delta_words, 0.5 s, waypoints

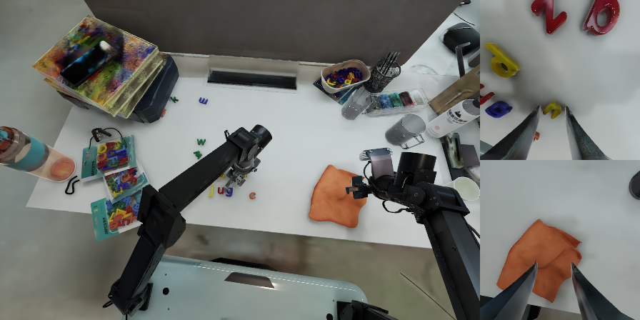R 353 640 174, -4 91 41, 99 -1 11, 50. L 6 727 227, 0 100 0, 62 0 78, 38. Camera 739, -1 93 36, 100 1 0

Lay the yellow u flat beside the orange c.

R down 1 tipleft 1 close 1 L right 0 tipaway 0 close 38
